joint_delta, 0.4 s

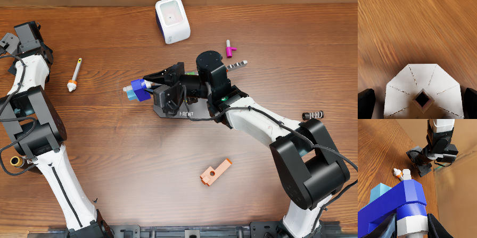R joints 30 113 66 25 -45 -70, 387 114 172, 23 94 -24, 61 6 79, 28. L joints 20 144 111 -20 -28 -32, 544 528 18, 33 62 -71, 87 -48 -1, 84. Camera 49 44 896, 31 -1 -95, -2 -100 0

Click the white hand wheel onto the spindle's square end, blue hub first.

R510498499498484499472 L499500506499500499501
